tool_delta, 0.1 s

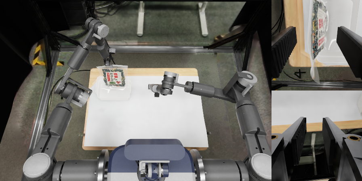R 98 1181 577, -10 86 50, -99 -12 0, 21. L -161 1083 689, 17 99 0, 0 0 -100, 51. Camera 1350, -1 91 42, 100 1 0

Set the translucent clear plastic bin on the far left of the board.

R500500500500500500501 L502501489500500500501
